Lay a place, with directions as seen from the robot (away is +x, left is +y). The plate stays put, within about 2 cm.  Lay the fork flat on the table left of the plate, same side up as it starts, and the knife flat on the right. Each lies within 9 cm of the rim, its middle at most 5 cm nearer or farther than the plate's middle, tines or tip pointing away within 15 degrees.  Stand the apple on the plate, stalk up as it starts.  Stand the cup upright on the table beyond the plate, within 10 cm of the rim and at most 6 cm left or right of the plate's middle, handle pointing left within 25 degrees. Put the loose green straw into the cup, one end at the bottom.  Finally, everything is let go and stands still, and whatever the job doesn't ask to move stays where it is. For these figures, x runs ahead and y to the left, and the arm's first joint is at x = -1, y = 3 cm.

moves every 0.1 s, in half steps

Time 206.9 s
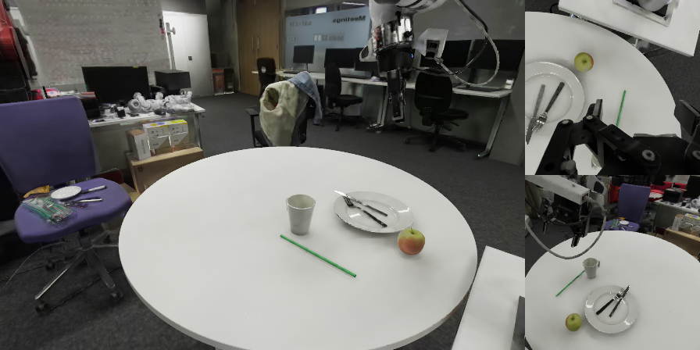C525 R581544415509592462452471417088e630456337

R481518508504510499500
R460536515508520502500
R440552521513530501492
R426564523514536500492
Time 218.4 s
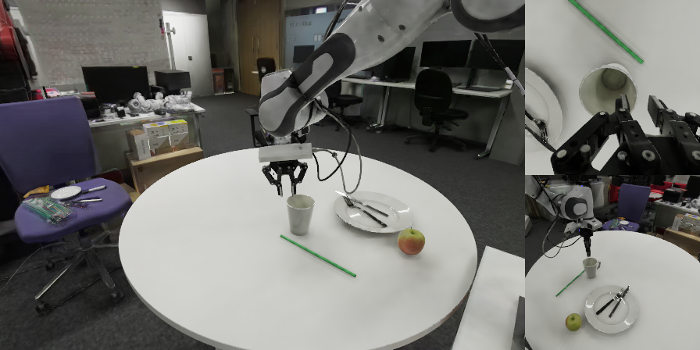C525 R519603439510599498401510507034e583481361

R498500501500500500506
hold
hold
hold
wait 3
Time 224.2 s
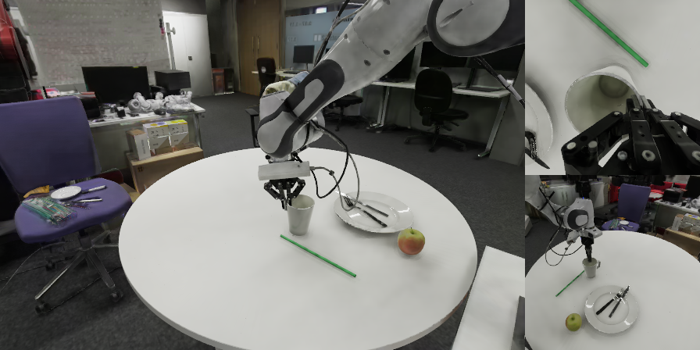C525 R519615439512599499401512507005e578487364

R503432501
R504422499
R509422499
R512442499
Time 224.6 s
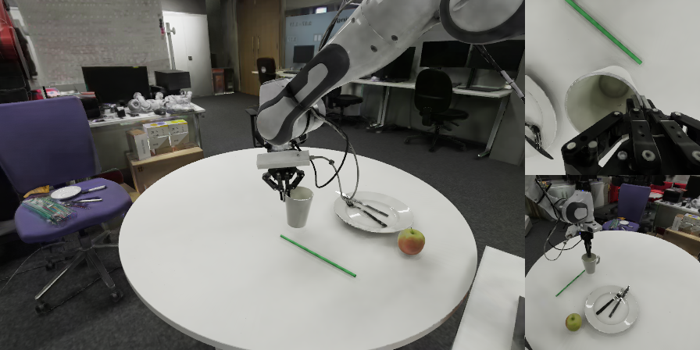C525 R517607439510600499401510508005e581484362

R514464500
R516480502501498494495
R515490504503498493495
R513490505503498493495
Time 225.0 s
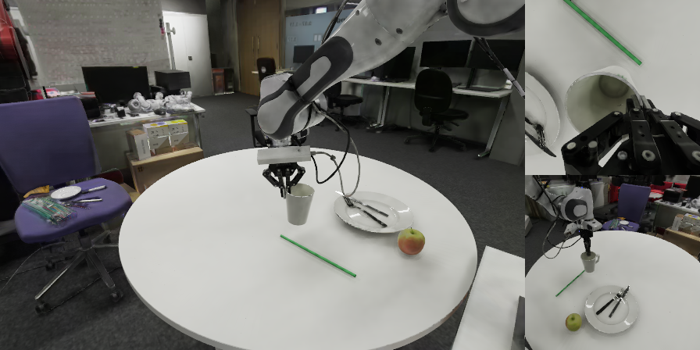C525 R518605438510600498401510508005e582482362

R512488507503498493495
R512488507503498493495
R508488504
R502492503
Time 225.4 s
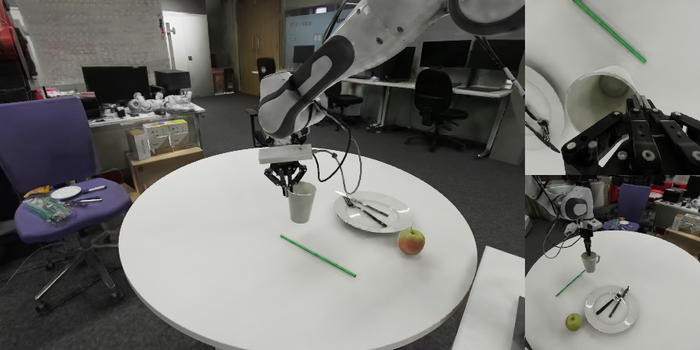C525 R520603439512599499401512507005e582482361

R498496501
hold
R498502504
R498502504
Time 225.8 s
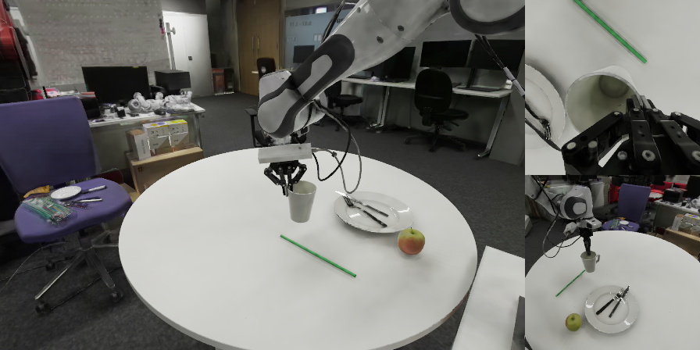C525 R519603439512599499401513507005e582481361

R498502504
R498502504
R498502504
R498502504
R498502504
R498502504
R510504518500484500495
R523506530500470500495
R533506543498456501495
R539508551498448501495
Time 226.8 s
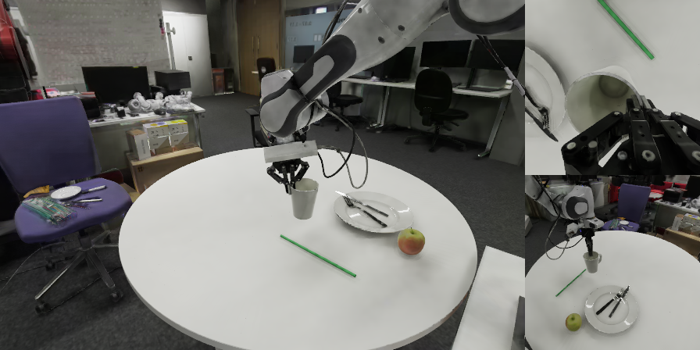C525 R522603441514599501401514498005e583481361

R540508553498444504495
R537510552499442506495
R531512549500440507495
R530512545500440507495
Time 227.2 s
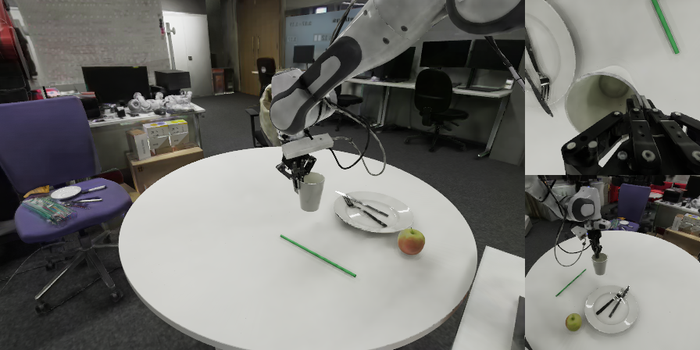C525 R530602450514599503406514469005e585481365

R531512542500440507495
R532512541502440506495
R532512541502440506495
R534512540502440506495
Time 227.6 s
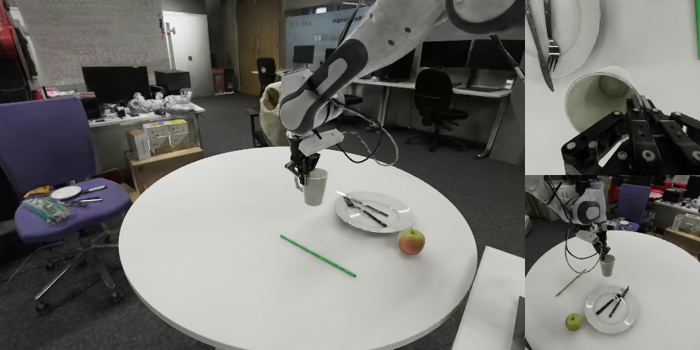C525 R535603457513599506418514445005e588482368

R534510540500440507495
R534510540500440507495
R534508540500440507495
R534508540502440506495
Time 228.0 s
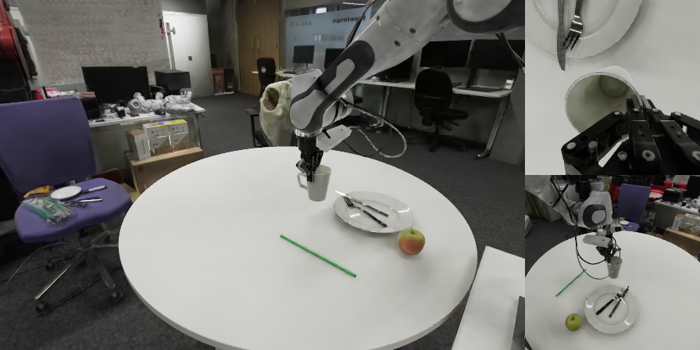C525 R541604463511599508433513427005e591482371

R532508541502440506495
R531510539502440506495
R530510540503440508495
R529510543503440508495
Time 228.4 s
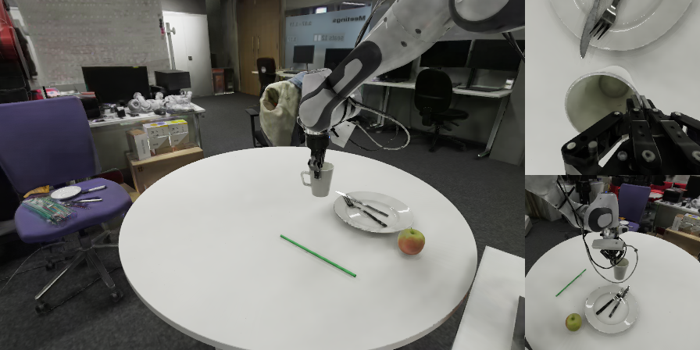C525 R548604471508599509458512410005e595482375

R528510541503440508495
R527512540503440508495
R520512537503440508495
R515514536503440508495
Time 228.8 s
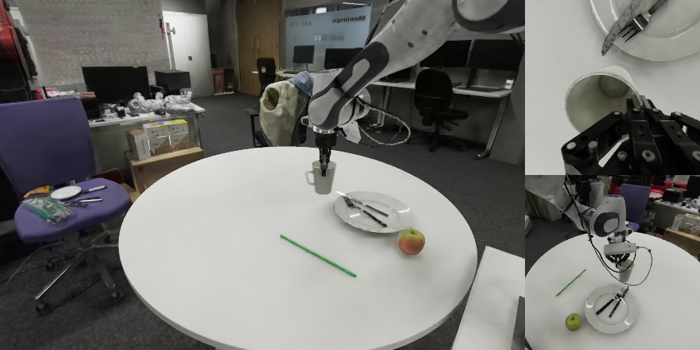C525 R554605476505599510484510402005e600483378

R512522535504442507495
R510528537504444507495
R501524531504458507495
R492528524504470507495
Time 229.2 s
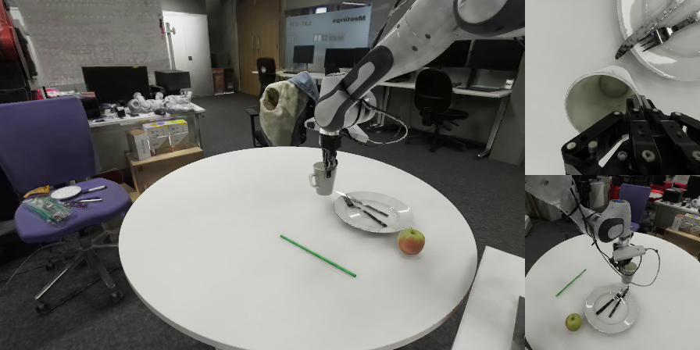C525 R558608479503600509506509401005e602484381

R486530519506478508495
R482530517506480508495
R483528514506484508495
R486522514506486508495
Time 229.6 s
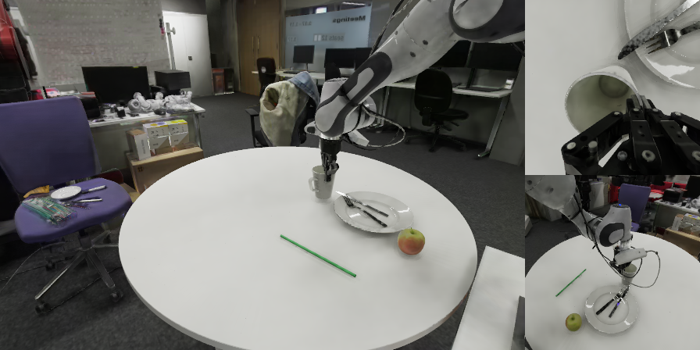C525 R558612479502600509513509401005e603486383

R487520516506490508495
R486518514506492508495
R486520514506494508495
R486518514506494508495
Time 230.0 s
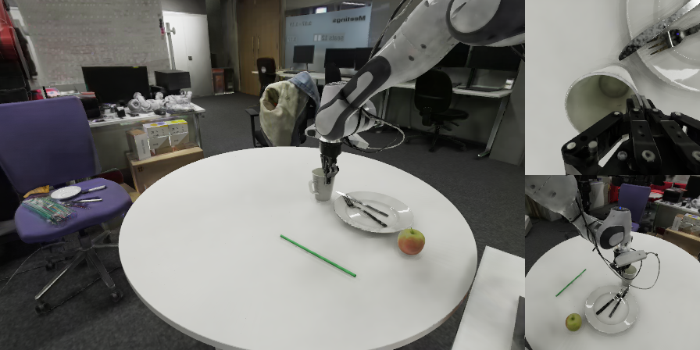C525 R558615479501600509514509401005e602487384

R485514513504494507495
R486508514504494507495
R485508513504494507495
R486506512504494507495
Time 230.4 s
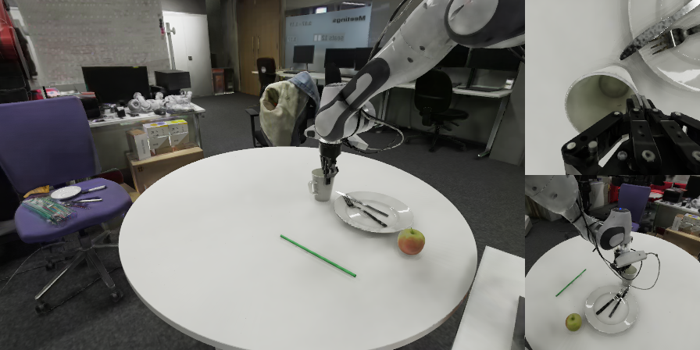C525 R557615480501600510515509402005e602488385

R488506511504494507495
R490506509504494507495
R494506506503496505495
R497504502
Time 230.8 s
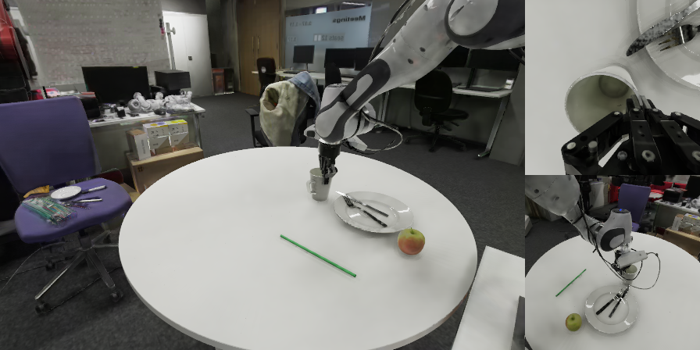C525 R556616481498599511517512402005e603489385

R499504498
R499504496
R499502496
R501502494
R501502494
R501502494
R501502494
R501502494
R501502494
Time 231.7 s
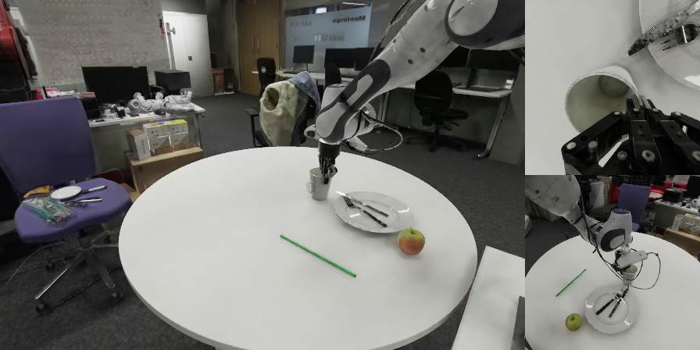C525 R556616482497599512517512402005e603489386

R501502494500500500529
R501502494500500500529
R501502494500500500527
R501500497500502500518
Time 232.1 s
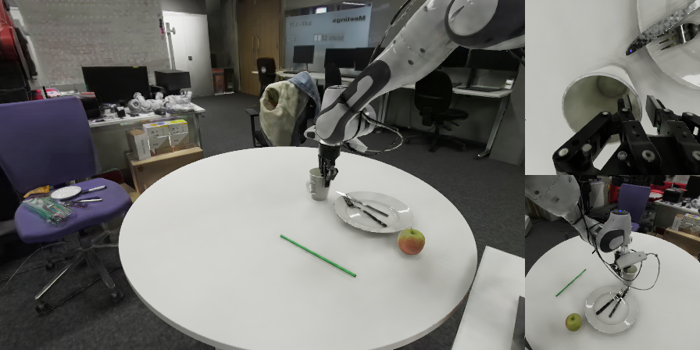C525 R556617481497599512517512402030e603489386

R501496502500502500509
R501496502
R501496502
R501496502
R501496502
R501496502
R501496502
R501496502
R501464497
R501432494
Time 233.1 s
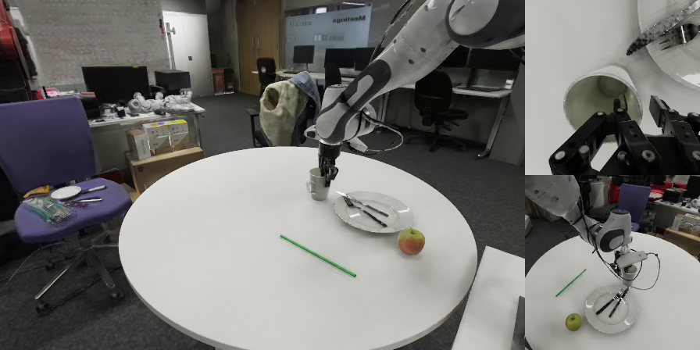C525 R556615482497599513517513402035e603488385

R507416486497512499500
R515412473493522497500
R535436452492534498500
R550464438491540497500
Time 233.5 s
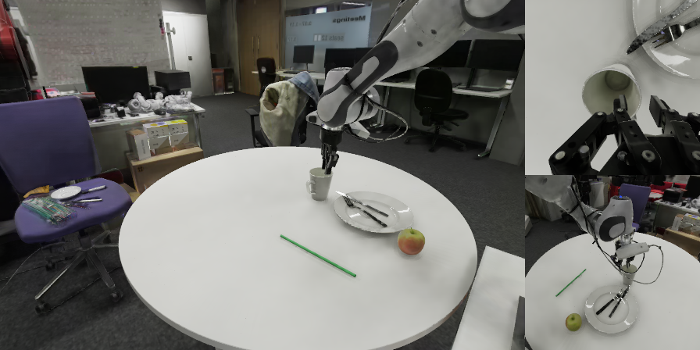C525 R556604482497599513509513401035e605483381

R553490435489546498500
R551504439489552498500
R546510443489554498500
R542512448490556499500
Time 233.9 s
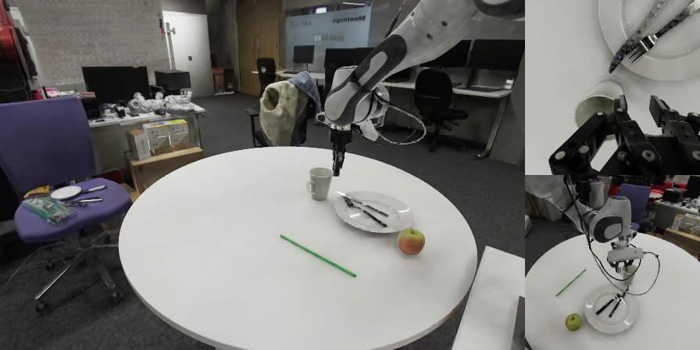C525 R564603476501599510482510402035e606478377

R542514448490556499490
R544514447491556501490
R548516446491556501492
R550518445491556501500
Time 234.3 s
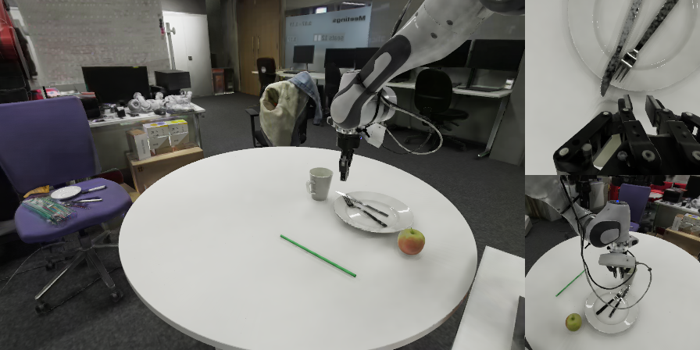C525 R571606470502600506455506411025e607476375

R551520444492556503500
R551524444493556504500
R549524448495552503500
R544522451498546504500
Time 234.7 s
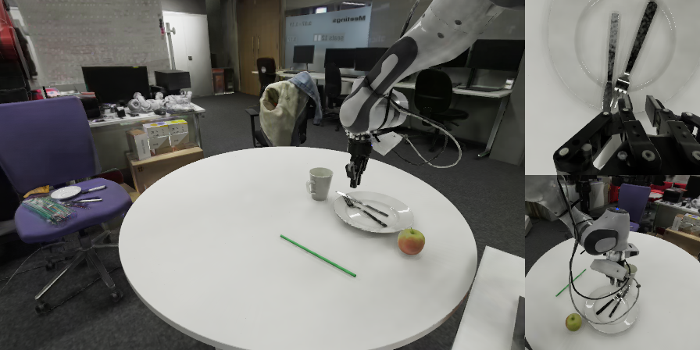C525 R578610465502600502435503424025e608475374

R538518455498540504500
R523510466499528503500
R519508471498522501500
R514506474498518501500
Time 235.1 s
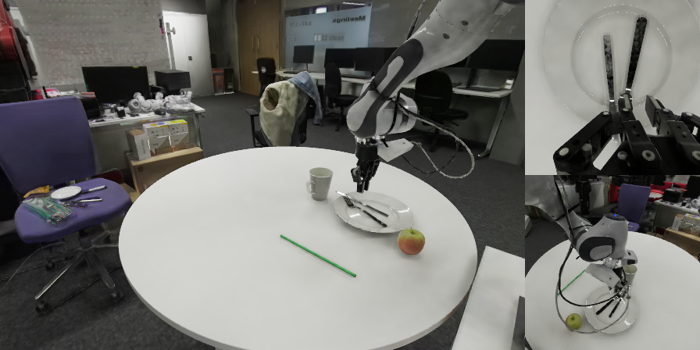C525 R584613460501600501422501437025e609474372

R513506477499518503500
R512506478499516503500
R513506479499516503500
R513506479498516501500
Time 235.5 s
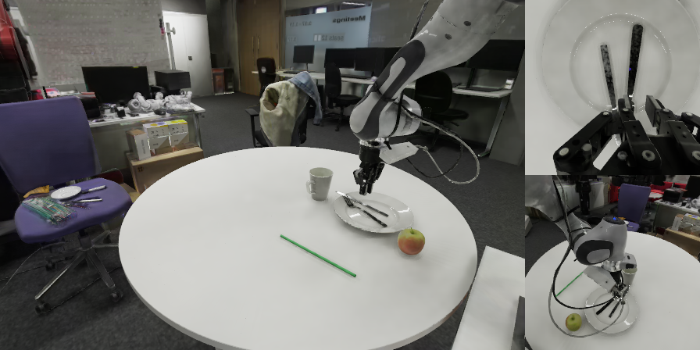C525 R586614458500600500417500444025e609473372

R513506479498516501500
R508502483500512500500
R503500486501506502500
R499498488
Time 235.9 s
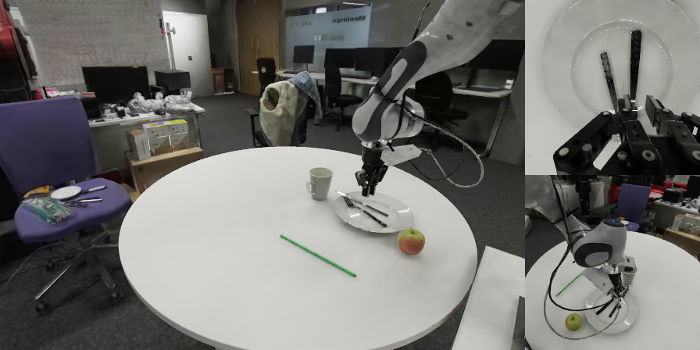C525 R587615457500600500415500448025e609473372

R498496489
R496496491
R496498491
R497498492
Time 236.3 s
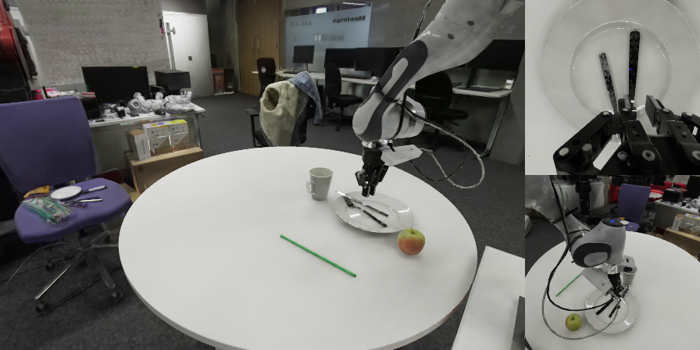C525 R587615457500600500414500448025e610473371

R498498494
hold
hold
hold
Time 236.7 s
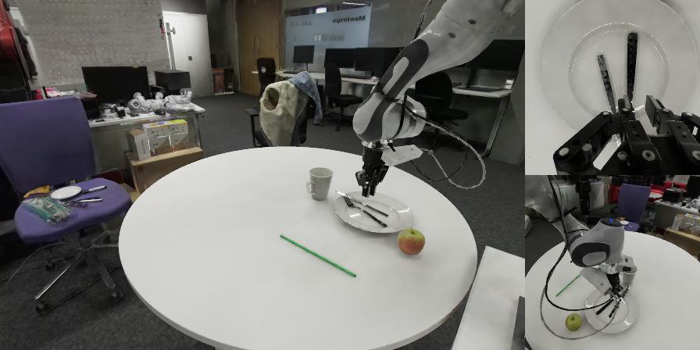C525 R587614456500600500414500449025e610472371

hold
hold
hold
hold
